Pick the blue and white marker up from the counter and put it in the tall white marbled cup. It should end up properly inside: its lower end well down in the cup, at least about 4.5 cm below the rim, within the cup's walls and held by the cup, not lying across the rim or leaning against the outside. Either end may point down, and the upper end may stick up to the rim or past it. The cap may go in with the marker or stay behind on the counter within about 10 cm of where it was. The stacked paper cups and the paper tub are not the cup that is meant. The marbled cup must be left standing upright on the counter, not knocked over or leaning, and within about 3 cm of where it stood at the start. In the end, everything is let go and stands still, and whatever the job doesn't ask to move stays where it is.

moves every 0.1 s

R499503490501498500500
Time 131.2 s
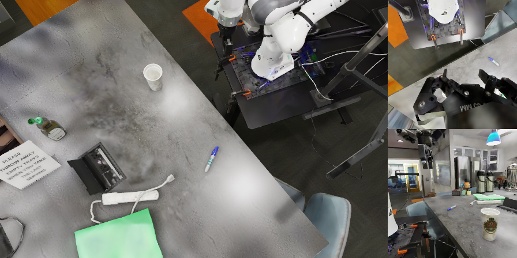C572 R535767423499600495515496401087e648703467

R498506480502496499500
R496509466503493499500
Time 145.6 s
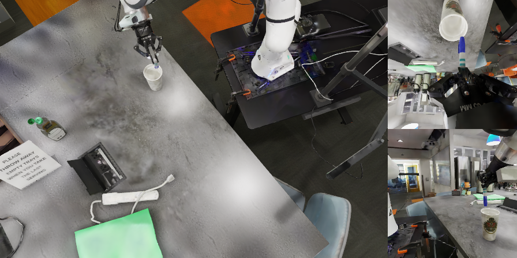C572 R462789419531567432593495537015e551696459

R480489503490495502490
R480489503490496502490
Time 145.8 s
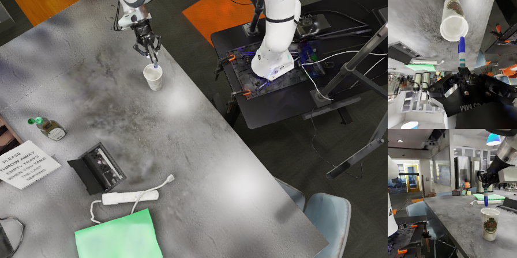C572 R461789420531566432592495538015e550697460

R482490501491496502490
R484490499492497502490
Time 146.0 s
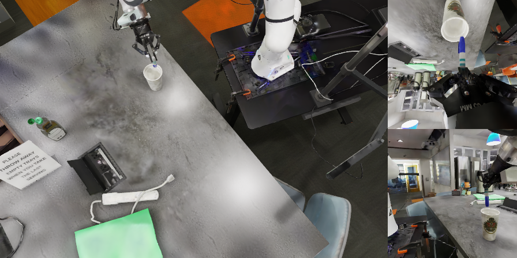C572 R461789420532565431592496538015e549698460

R486490497492497502490
R487490496493497502490
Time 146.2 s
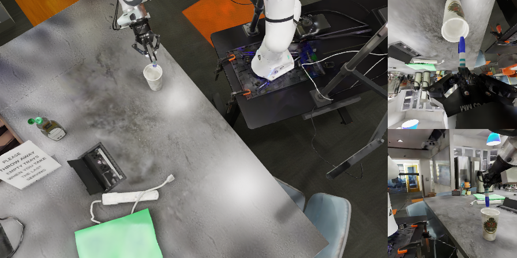C572 R460789421532565431592496538015e549698461

R487490496493497502490
R487490496493497502490
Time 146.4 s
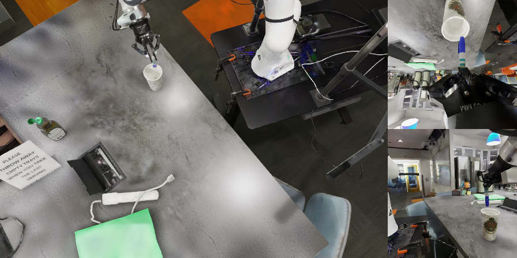C572 R461789420532564430592496539015e548698461

R487491497494497502490
R487493499496498502490
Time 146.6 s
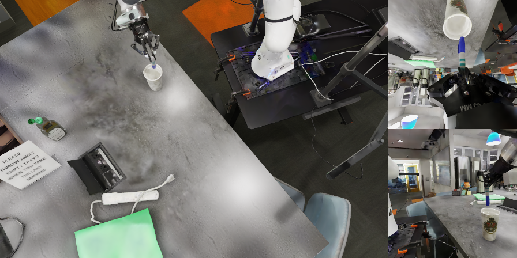C572 R459788420533561428591498541015e547700462

R490494499498499502490
R493495499
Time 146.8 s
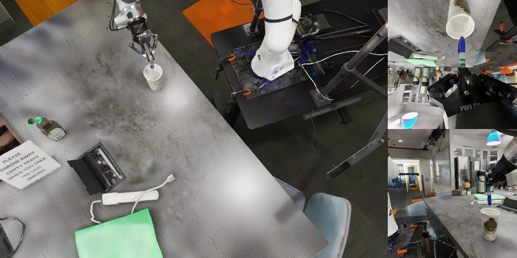C572 R458787420533560427591499541015e546701462

R497497499
R500498499
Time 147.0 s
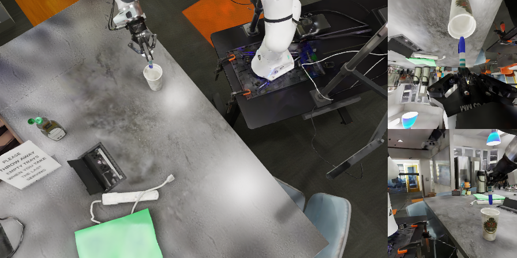C572 R457787420533560427591500541015e545701462

hold
R503500500
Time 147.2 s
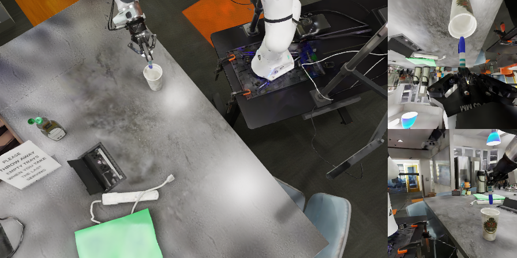C572 R457786419533561428591500542015e545701462

R503500501
R503500501
R503500501
R503500500
R503500500
R503500500
R503500500
R503500500
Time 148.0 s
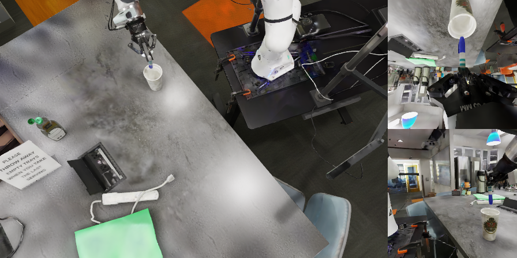C572 R457787420533561428591500541015e545701462

R502500500
hold
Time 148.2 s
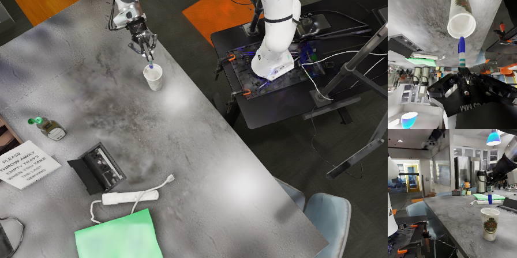C572 R457786420533561428591500542015e545701462

hold
hold
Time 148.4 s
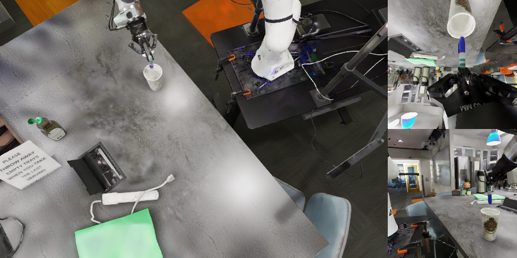C572 R458786420533561428591500542015e546701462

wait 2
R496509503
R494517505
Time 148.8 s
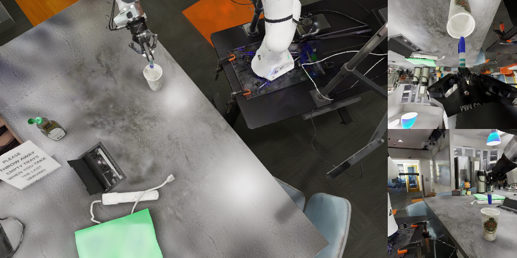C572 R458787420533561428591499541015e546701462

R494532505
R493545504500501501490
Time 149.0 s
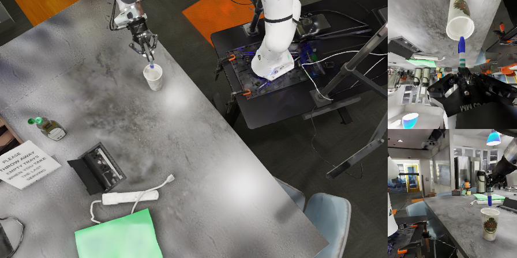C572 R457790421532561428592499540015e545701462

R494540502
R495544501
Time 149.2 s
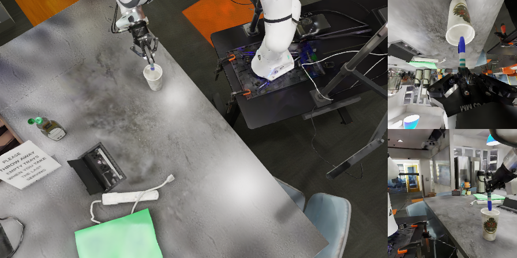C572 R457796421532561427592498539015e543703463

R495546501
R494541501
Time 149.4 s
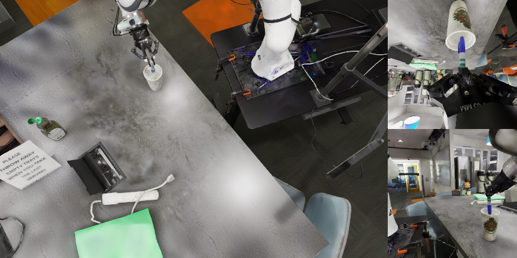C572 R457801421532560427592498539015e542704463

R495546500500498502490
R495549500500498502490
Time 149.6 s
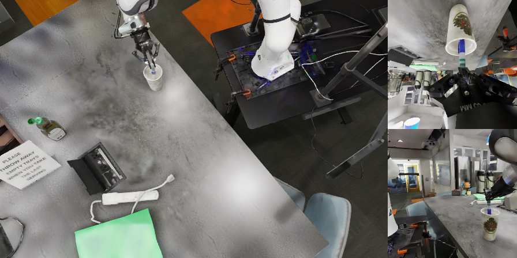C572 R457805421531560427592499538015e540706464

R495543500500497502490
R495542500501497502490
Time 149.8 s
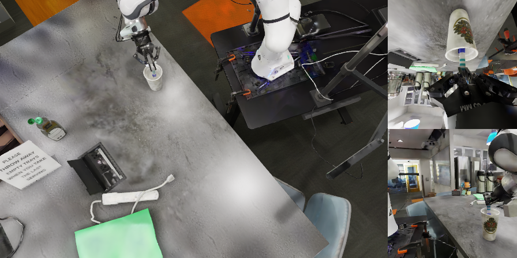C572 R457812421531560426592499538015e538708464

R495540500501497502490
R495535501501497503490
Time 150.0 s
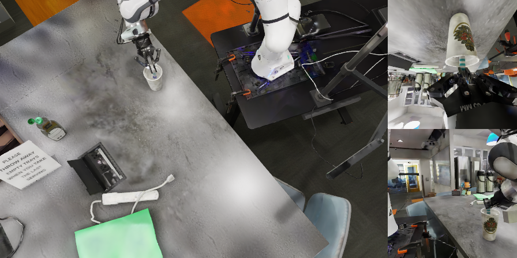C572 R457817421531560426592499538015e536710465

R495530501501497502490
R495521501501497502490
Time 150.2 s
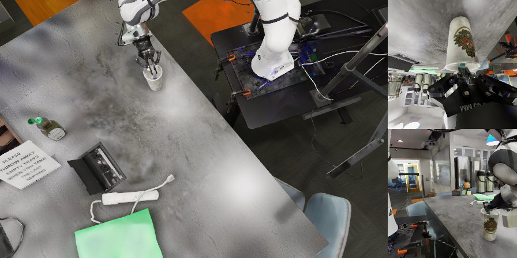C572 R457819421531560426593499538015e535711465

R495515501501497502490
R494510501501497503490
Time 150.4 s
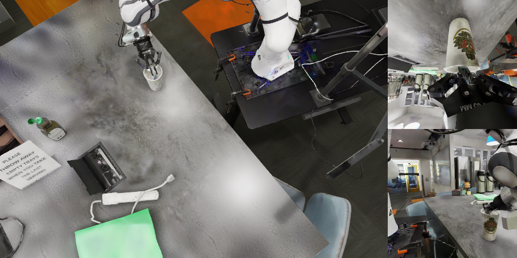C572 R458821421531560426593498538015e535712465

R494509501501497503490
R494508501501497502516
